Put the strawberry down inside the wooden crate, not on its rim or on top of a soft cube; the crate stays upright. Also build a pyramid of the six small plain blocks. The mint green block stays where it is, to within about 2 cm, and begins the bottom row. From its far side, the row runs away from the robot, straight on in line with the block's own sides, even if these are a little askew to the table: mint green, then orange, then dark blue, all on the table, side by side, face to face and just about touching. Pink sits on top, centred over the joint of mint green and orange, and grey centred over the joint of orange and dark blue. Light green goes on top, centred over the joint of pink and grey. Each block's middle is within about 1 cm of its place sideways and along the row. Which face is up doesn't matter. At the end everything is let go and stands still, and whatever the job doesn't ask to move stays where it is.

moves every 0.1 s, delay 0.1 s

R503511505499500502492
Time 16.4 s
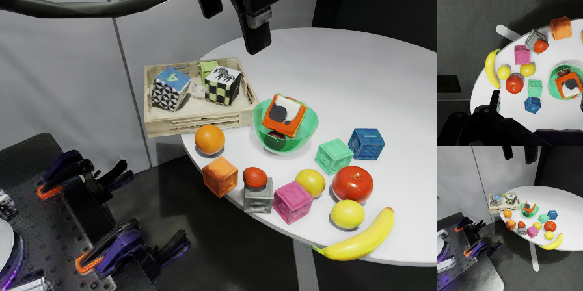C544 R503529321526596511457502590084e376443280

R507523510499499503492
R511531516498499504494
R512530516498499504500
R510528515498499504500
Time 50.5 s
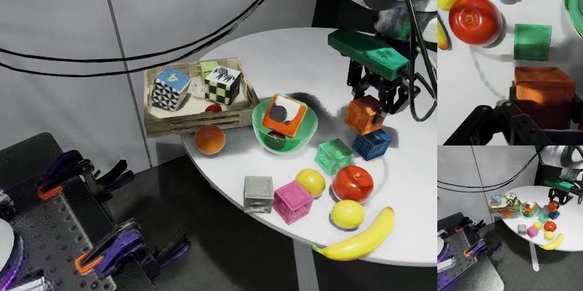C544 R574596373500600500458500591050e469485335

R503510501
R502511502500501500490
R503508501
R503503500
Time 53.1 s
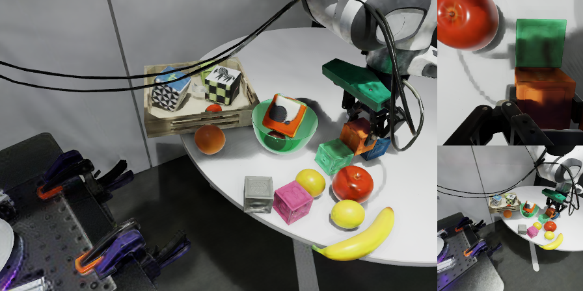C544 R575611372499600499460501592050e473494337

R502511502
R502509502
R502509502
R502511501
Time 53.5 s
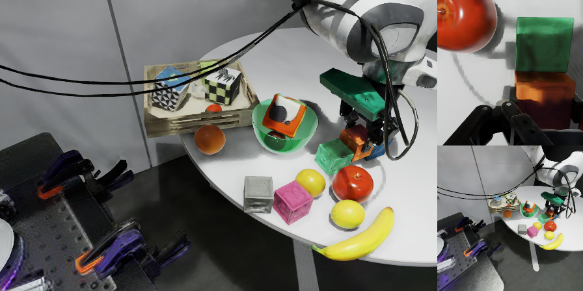C544 R575615373499600499460501592050e473497337

R502508501
R502506501
R501506502
R501509501
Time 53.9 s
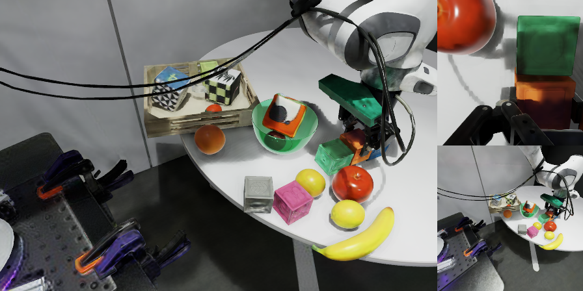C544 R575618373499600499460501592050e474500337

R502506501
R502503501
R501502502
R500503502501500500521
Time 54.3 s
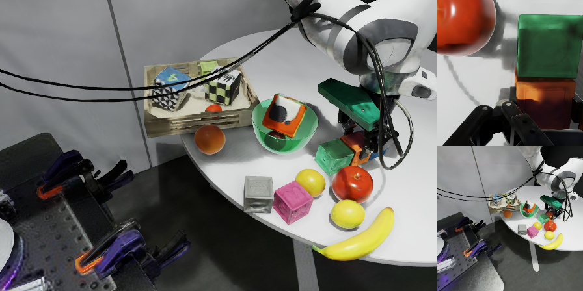C544 R575619373500600499460501592050e474501337

R501503501501500500521
R502501501501500500521
R501501501501500500515
R501501501501500500506
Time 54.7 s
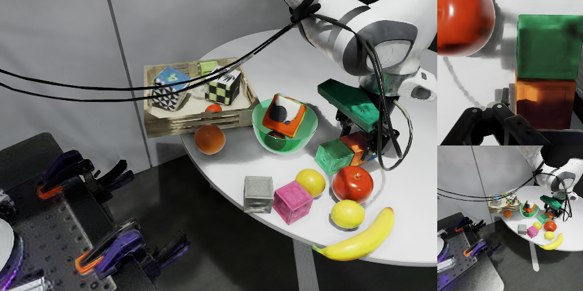C544 R575620373500600499460500592072e474501337

R501502501
hold
hold
hold
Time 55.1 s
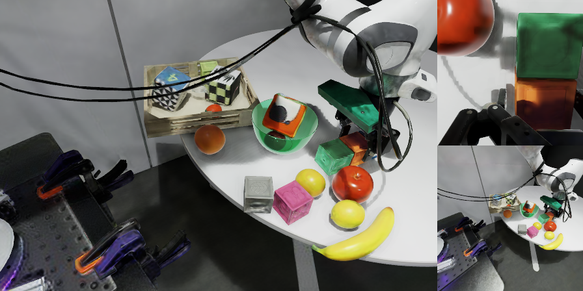C544 R575620373500600500460500592071e474500336

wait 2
R500486500
R500473500
R493459495499499500504
R487457489
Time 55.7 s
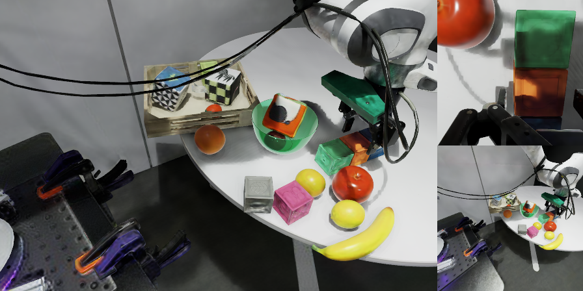C544 R576610373500600500459499591072e473494336

R479471483499498500500
R475484479
R473496475500498500500
R473497475500497500500
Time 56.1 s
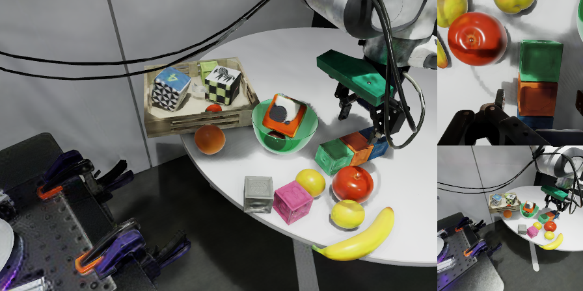C544 R567602365499600500457500590075e467479333

R472497476500497500500
R472498476500497499500
R472500476
R472500476499498500500
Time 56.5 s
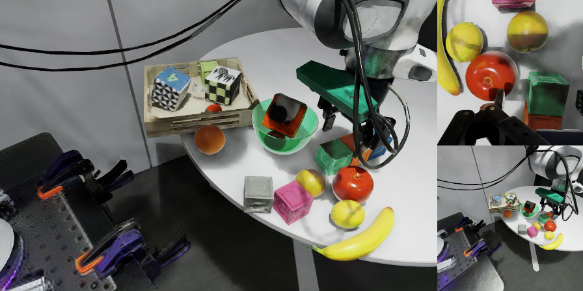C544 R555601356500600500454500589075e462468329

R473500476499497500500
R473500476500497499500
R473500477500498499500
R476500479500498500500
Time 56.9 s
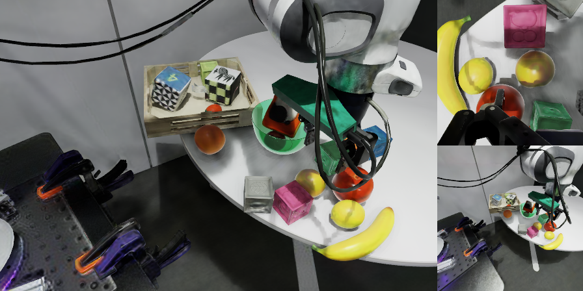C544 R543601345500600500450500587075e457461325

R484499487
R487500489
R488500490500499500500
R489499491
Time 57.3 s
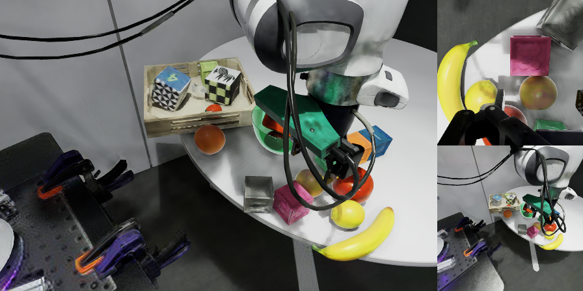C544 R539602341499600500449500586075e455458323

R492499493500499500500
R494499496
R494500496
R494499495
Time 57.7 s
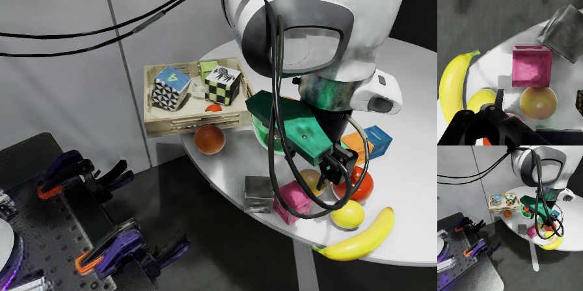C544 R536602339499600500448500586075e453456322

R493499494
R493499494
R495500496
R497500497
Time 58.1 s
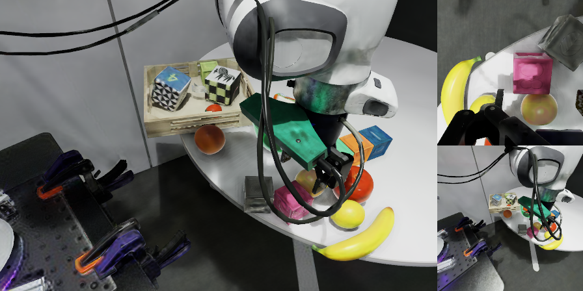C544 R534602337499600500448500586075e452455321

hold
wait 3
R502513501
R505525503
R506524503
